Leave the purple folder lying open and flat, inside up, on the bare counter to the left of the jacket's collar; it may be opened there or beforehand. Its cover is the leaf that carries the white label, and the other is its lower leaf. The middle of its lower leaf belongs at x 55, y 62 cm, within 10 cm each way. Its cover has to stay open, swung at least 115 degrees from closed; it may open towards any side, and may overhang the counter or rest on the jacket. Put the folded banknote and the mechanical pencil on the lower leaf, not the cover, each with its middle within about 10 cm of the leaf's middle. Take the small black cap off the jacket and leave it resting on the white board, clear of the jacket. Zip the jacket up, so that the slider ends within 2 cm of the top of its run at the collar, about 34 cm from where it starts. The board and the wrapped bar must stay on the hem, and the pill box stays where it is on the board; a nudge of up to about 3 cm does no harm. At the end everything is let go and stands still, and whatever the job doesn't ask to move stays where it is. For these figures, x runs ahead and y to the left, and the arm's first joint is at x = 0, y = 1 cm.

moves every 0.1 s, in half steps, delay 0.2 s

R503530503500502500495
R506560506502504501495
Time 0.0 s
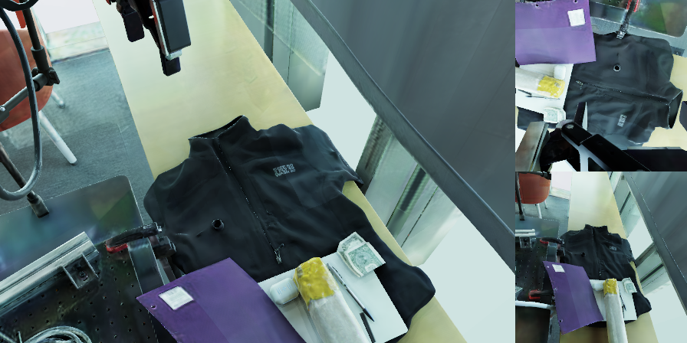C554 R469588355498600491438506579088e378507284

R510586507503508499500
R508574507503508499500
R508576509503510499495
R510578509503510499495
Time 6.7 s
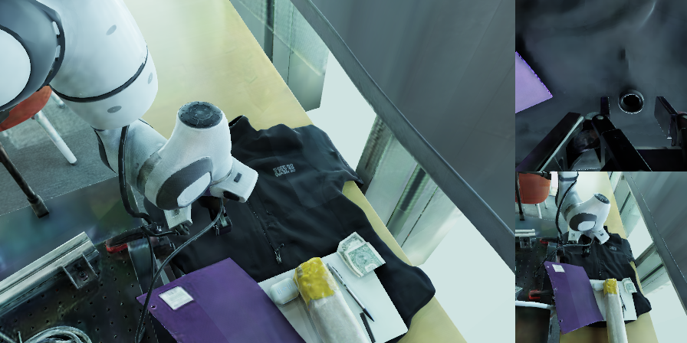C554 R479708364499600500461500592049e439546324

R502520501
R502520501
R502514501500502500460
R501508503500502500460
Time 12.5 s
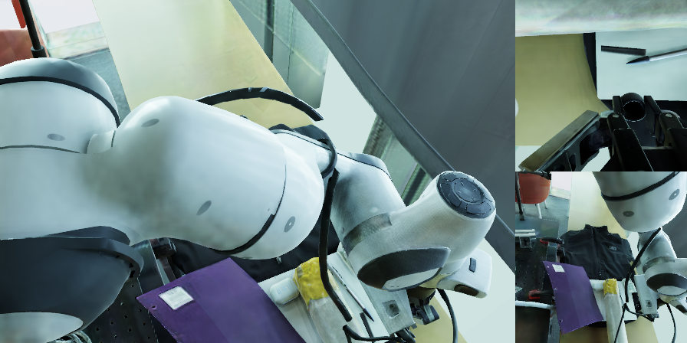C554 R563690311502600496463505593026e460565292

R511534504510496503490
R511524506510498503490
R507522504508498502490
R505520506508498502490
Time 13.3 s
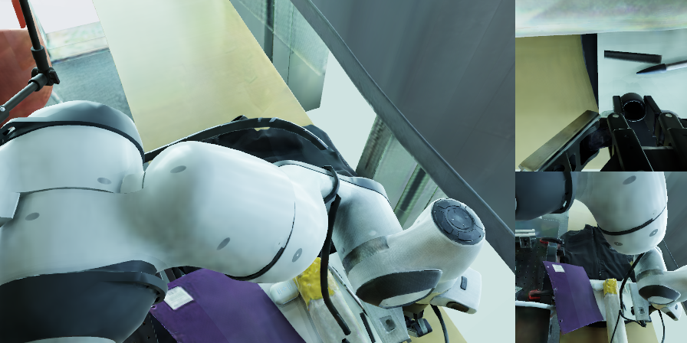C554 R564703310501600496463504593026e463577292

R504518508508496502490
R504514508508496502514
R504508508508496502514
R504502508508498502514
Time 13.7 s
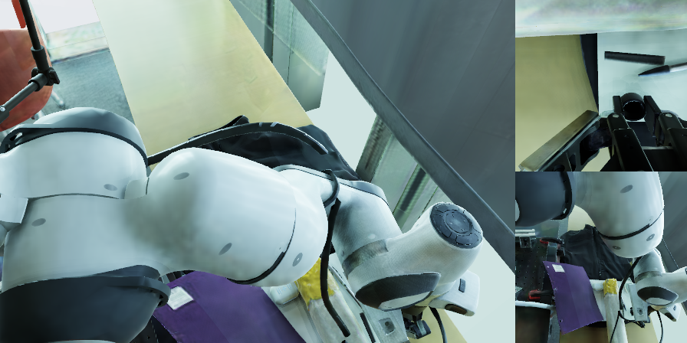C554 R564706310500600496463504593026e463579292

R502498507508498502507
R502498507508498502500
R500498506508498502500
R501500504508498502500
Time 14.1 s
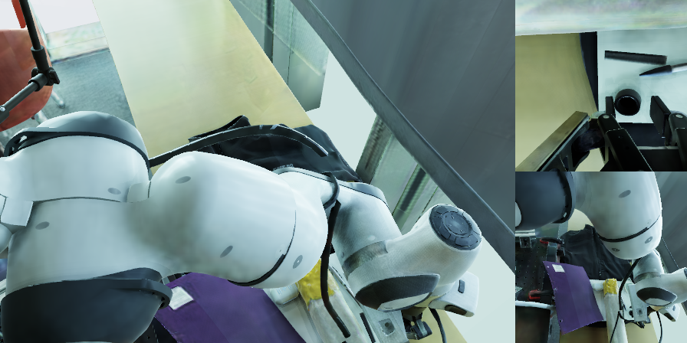C554 R565707310501600496463504593040e463581292

hold
hold
hold
hold
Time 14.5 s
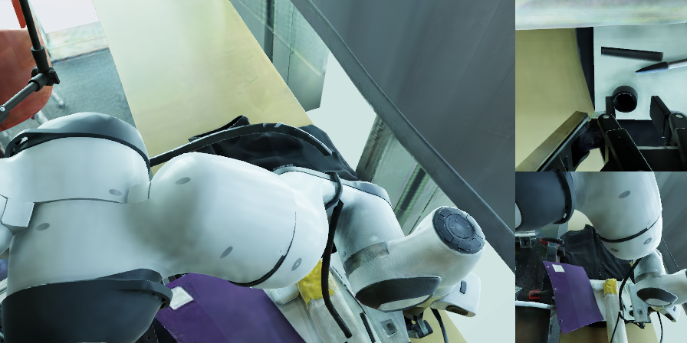C554 R565706311500600499462501592040e463581292

hold
hold
hold
hold
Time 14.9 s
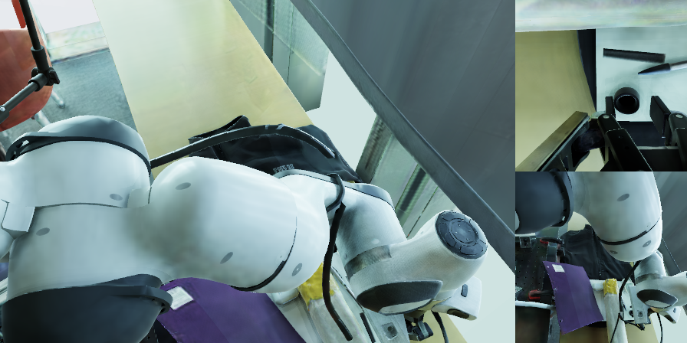C554 R565707311500600500462500592040e464581292

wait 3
R498456499
R498412499
R481382515
R455366530
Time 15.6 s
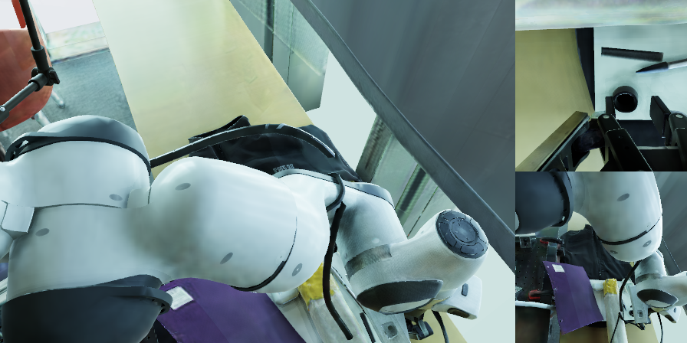C554 R566705311500600501462499592040e463580292

R425394545497500503494
R401430554497502503494
R392462556496504505495
R391480558496504501500
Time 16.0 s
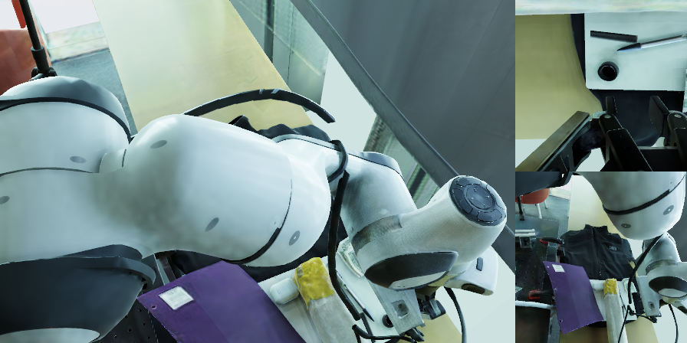C554 R566691315501600502460499592038e462570292

R396486557496506499500
R401484553496506499500
R402482551497506497494
R403480549497506497494
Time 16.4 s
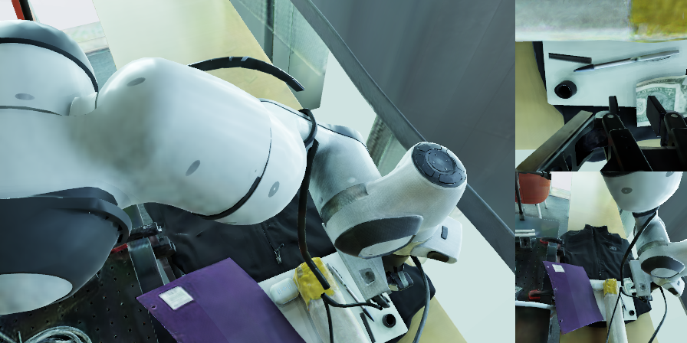C554 R553688327498600502459498591033e458559296

R404480545497506497500
R401484542495506496500
R401488540495506494500
R402490538495506494500
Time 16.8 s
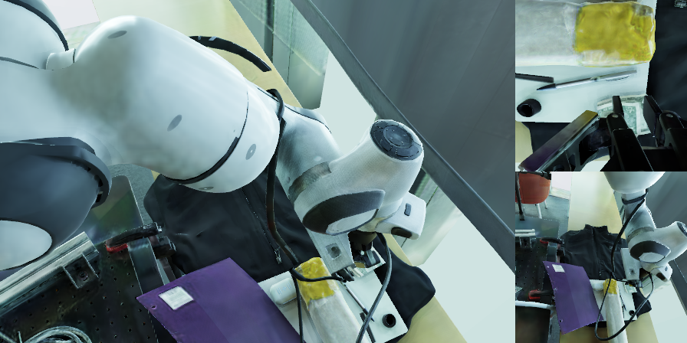C554 R541688337498600502459498591027e454553300

R401498534495506494500
R403502528495506494500
R409504521495506494500
R430498509495506494500
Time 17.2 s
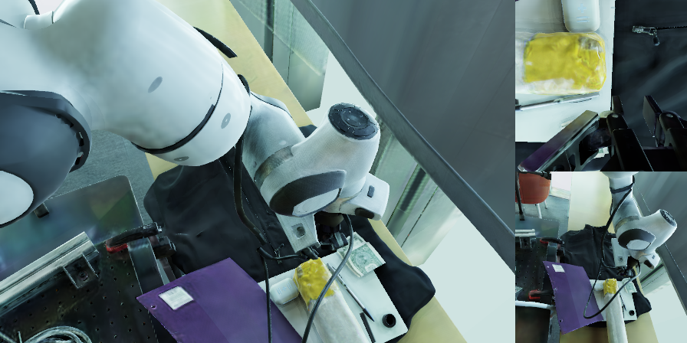C554 R529689346497600502460497592027e450548304

R449506496495504494500
R464512487495504494500
R474518483495504494500
R480520485496504492500
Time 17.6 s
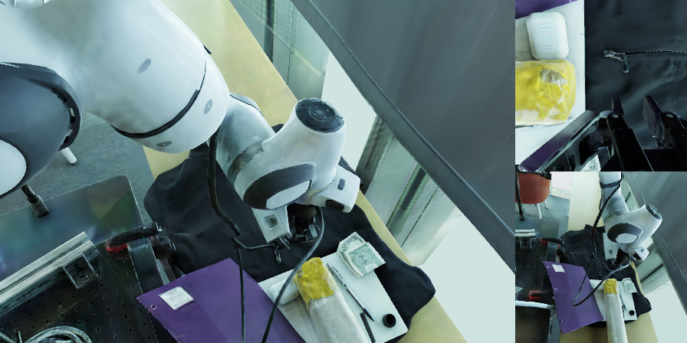C554 R519692350497600502460497592027e448546307

R483522488496504492500
R486522491496504492500
R488520492496504492500
R490520491496504492500
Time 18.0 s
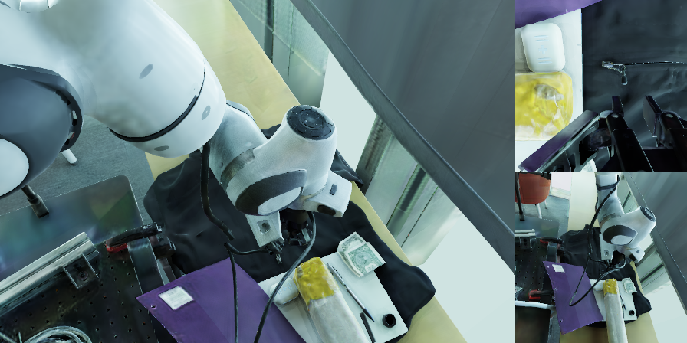C554 R516695350497600502460497592027e448546307

R490518491494504494500
R493516489494504494500
R495510490494504492500
R499506491496504492500
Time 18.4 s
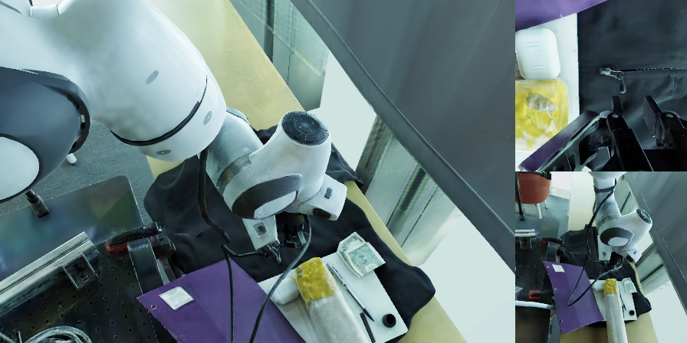C554 R515698350496600502460497592027e449548308

R499502489496504492500
R499500489496504492500
R499498489496504492500
R499500489496504492500
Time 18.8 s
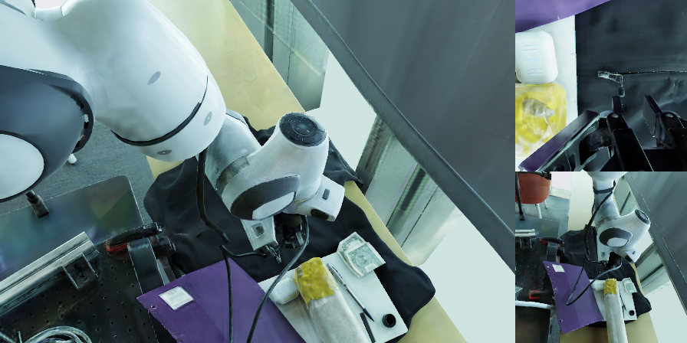C554 R514699350497600502460497592027e449549309

R497500489495502494500
R496498492
R495494494
R499492497
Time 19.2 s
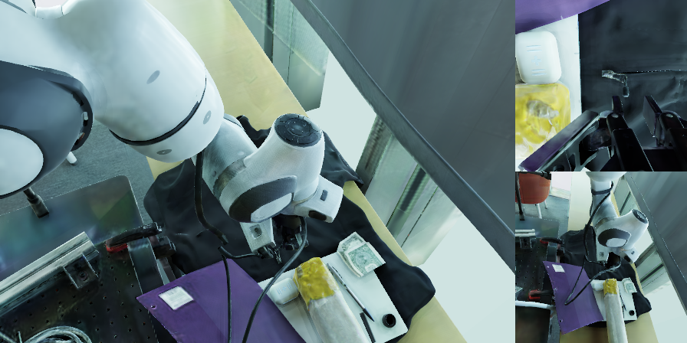C554 R515700349499600500462499592027e449549310

R499492497
R499492497
R499494497
R498496499
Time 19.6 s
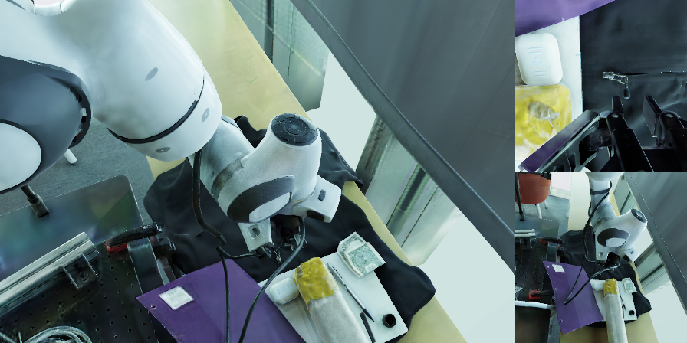C554 R515700349500600500462500592027e448548310

hold
hold
hold
hold
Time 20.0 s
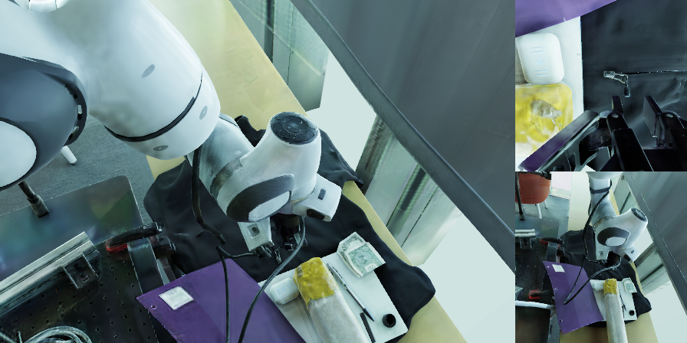C554 R515699349500600500462500592027e448548310

R500514500
R500526500
R500530500
R502536501
R506538502
R510538503
R513538506
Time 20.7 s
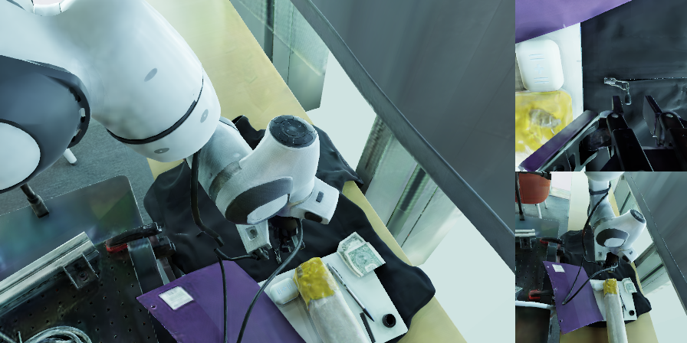C554 R513701348499600499462500592027e448548310

R517538507
R518538510
R518534510
R520528510503500497473
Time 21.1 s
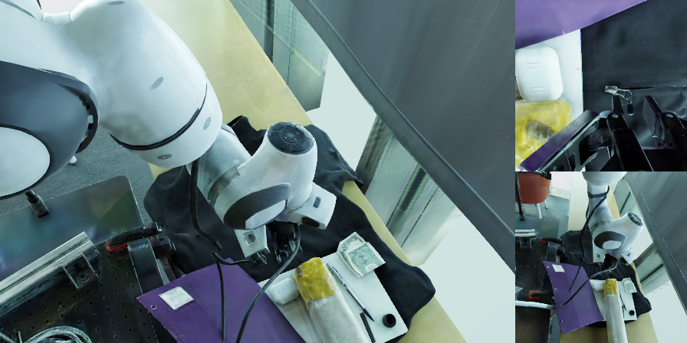C554 R512704348499600499462500592027e449550310

R520522510503500497473
R520518510501500498476
R518518508501500498486
R518518508501500498494
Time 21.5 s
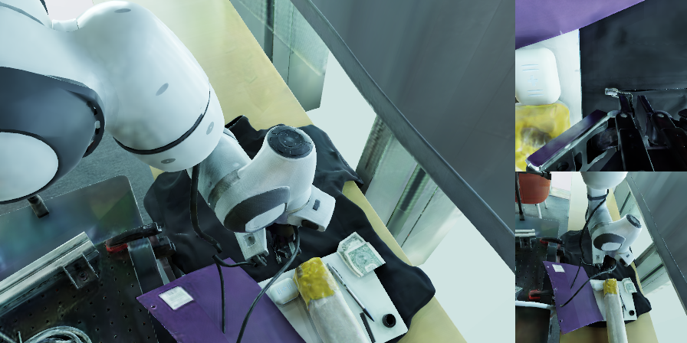C554 R512706348499600499462500592014e450551311

R518516508501500498494
R518510508501500498494
R518504508
R517500507
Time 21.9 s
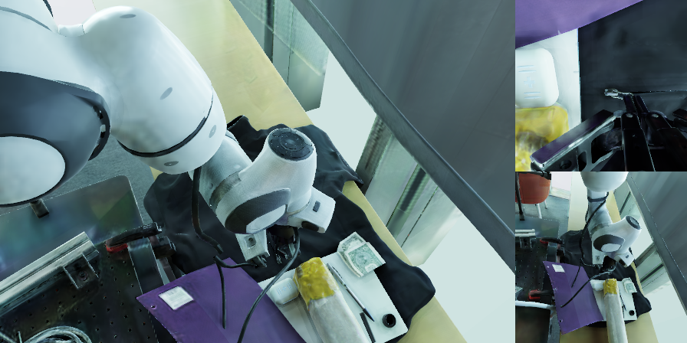C554 R512708348498600499462500592006e451553311

R513498506
R509496505
R508494502
R508494502
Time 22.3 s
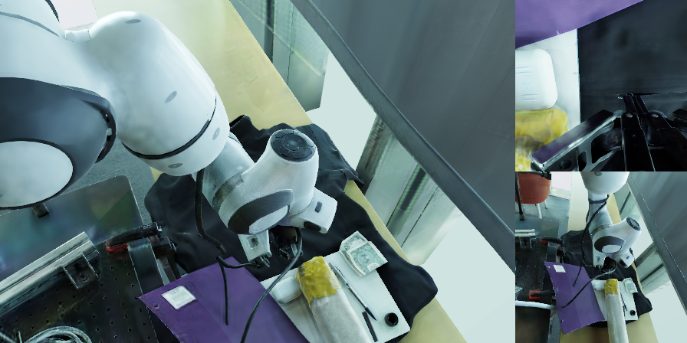C554 R514709348499600499462500592006e451554312

R508494502
R508494502
R508494502
R508494502
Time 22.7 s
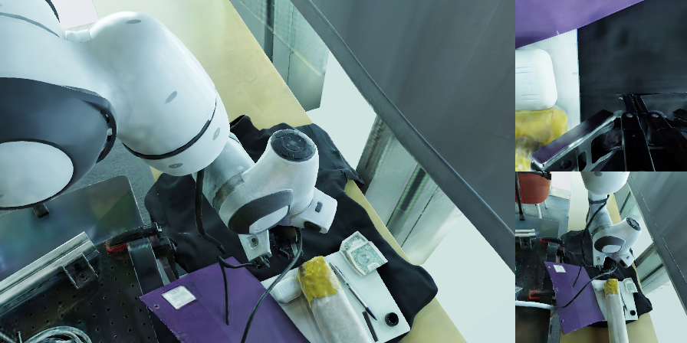C554 R514709348499600499462500592006e451555312

R508494502
R508494502
R508494502
R506494502
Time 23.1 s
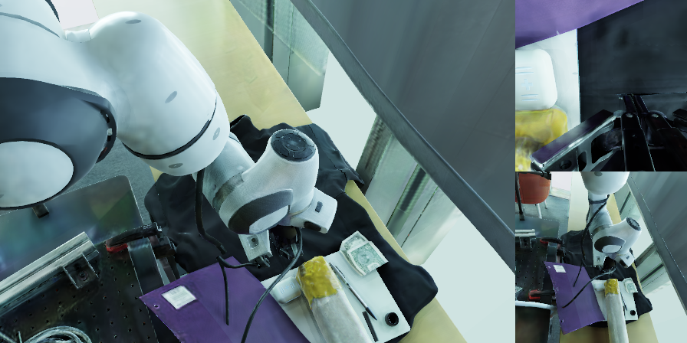C554 R514709348499600499462500592006e451555312

R506494502
R506494502
R506494502
R491494522
R475494540
R460496567
R450498583
R456500572
R456502572
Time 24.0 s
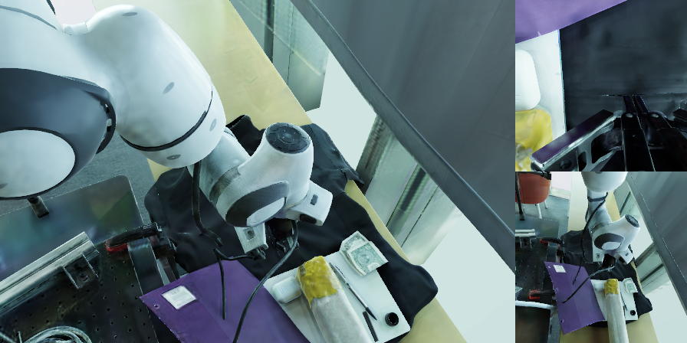C554 R511709354499600499462500592006e450555314

R459506571
R463508557
R463510564
R461512569
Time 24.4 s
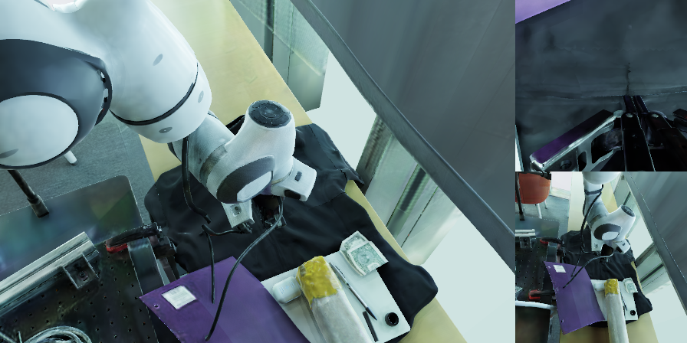C554 R506708366500600499461501592006e447555321

R466512561
R463512570
R461514576
R466516567
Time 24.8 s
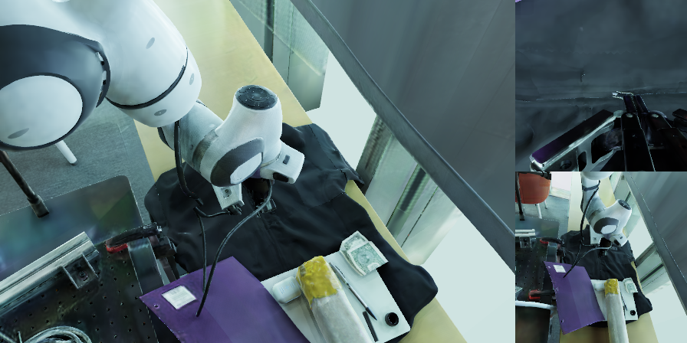C554 R501709376501600499461501592006e444557326

R464516573
R462518578
R468518567
R466516575
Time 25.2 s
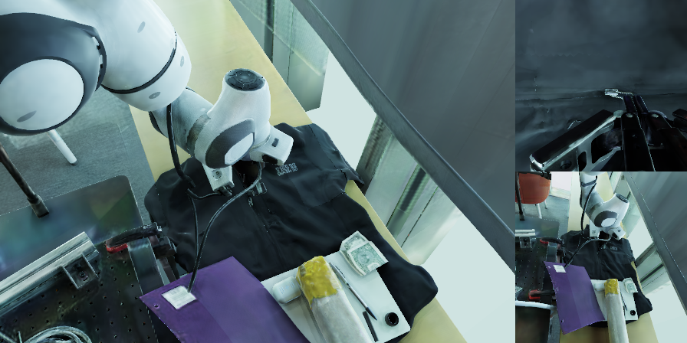C554 R496709386501600499461501592006e441558331

R464514579
R469514570
R464508574
R461504576
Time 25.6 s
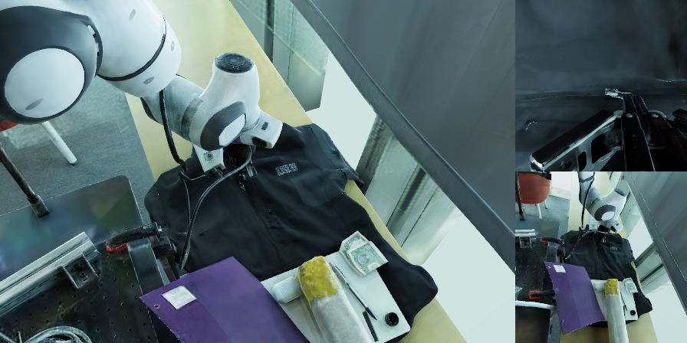C554 R491709397501600498460502592006e438561336

R465502564
R462492566
R459482563
R463480551501504504494
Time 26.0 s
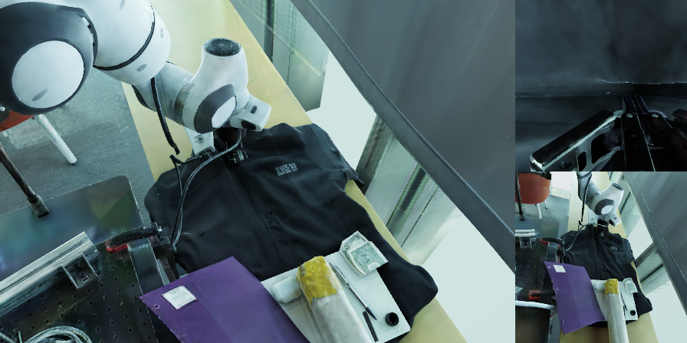C554 R486709408501600499460501592006e435563340

R464476547501504504494
R467476538501504504494
R469476530500504506494
R471478524500504506494
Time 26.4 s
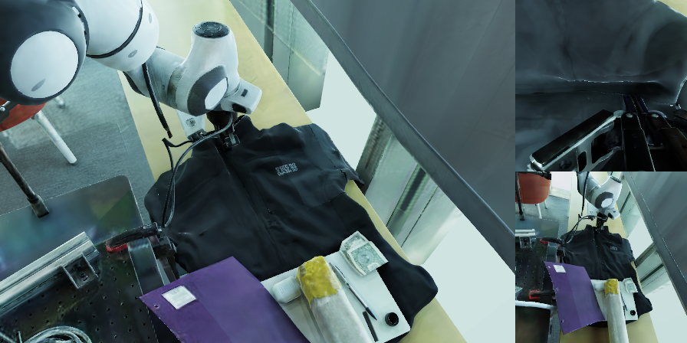C554 R482706417502600500460501592006e431564343

R475484513498504506494
R478484510498504506494
R479486506498504506494
R480486504498504506494
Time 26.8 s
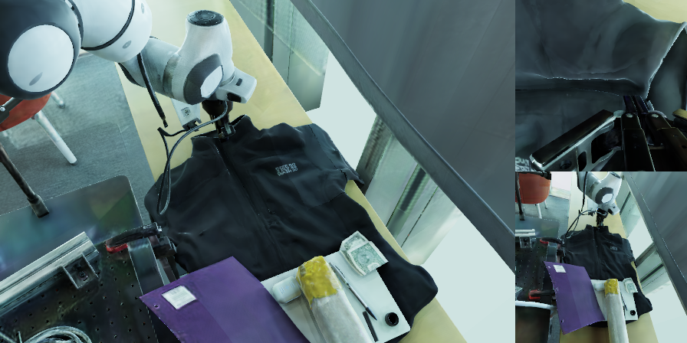C554 R480703422503600500460501592006e429564345

R480488504498504506494
R480488504498504506494
R480486504498504506494
R482490498498504508494
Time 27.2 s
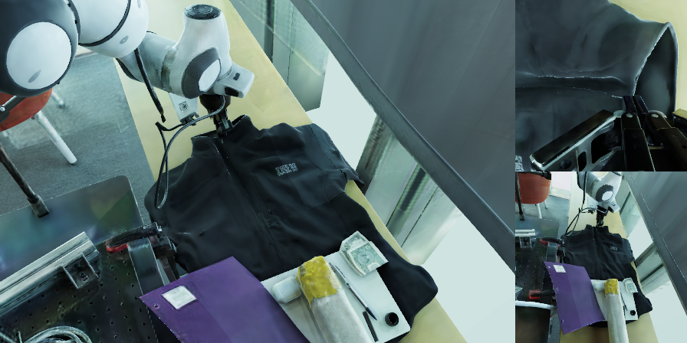C554 R478702425503600500460501592006e428564345

R483492495499504508494
R483494495500504506494
R483494495500504506520
R483494495500504506520
